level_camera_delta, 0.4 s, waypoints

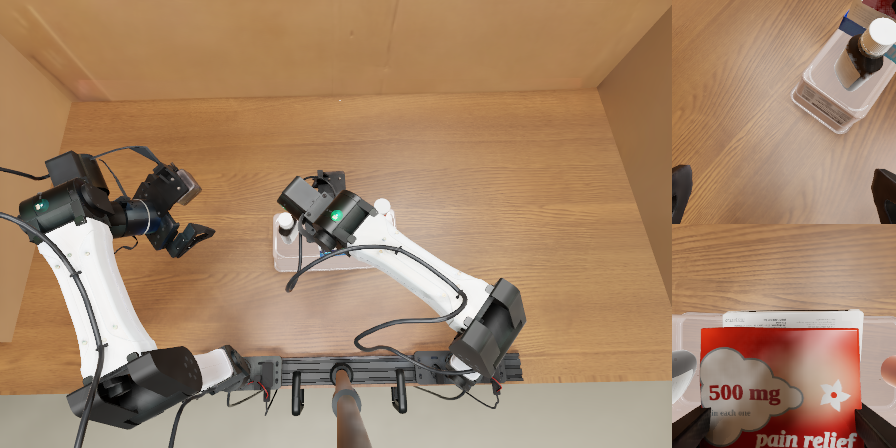R -8 725 250, -2 93 37, 100 0 7, 62. L -266 637 236, 47 80 37, 64 -1 -77, 95. Camera 912, 0 95 32, 100 0 0

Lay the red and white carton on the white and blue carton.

R506504503505502499497 L500500500500500500500
